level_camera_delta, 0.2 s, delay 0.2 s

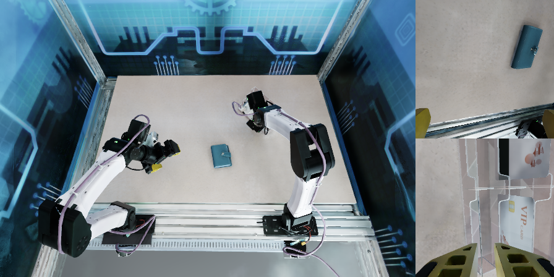R 227 885 590, 20 86 47, 70 -46 55, 14. L -158 814 375, 53 82 20, 76 -57 32, 93. Camera 953, -1 87 50, 100 1 0

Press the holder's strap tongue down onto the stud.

R492451473498501499501 L500500500500500500501
